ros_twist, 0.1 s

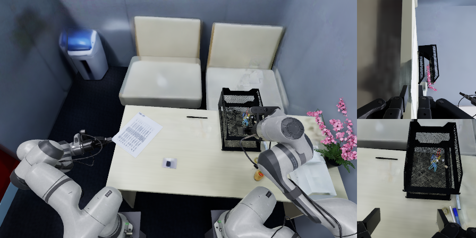R 350 -364 403, 49 0 -87, -1 -100 0, 88. L 519 409 8, 29 -96 0, -1 0 100, 19. Camera -143 -1 1271, 54 -3 -84, -2 -100 2

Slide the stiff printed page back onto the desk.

right_twist: {linear: {x: 0.000, y: 0.000, z: 0.000}, angular: {x: 0.00, y: 0.00, z: 0.00}}
right_gripper: {position: 0.088}
left_twist: {linear: {x: -0.015, y: 0.064, z: -0.002}, angular: {x: 0.00, y: 0.00, z: 0.00}}
left_gripper: {position: 0.019}
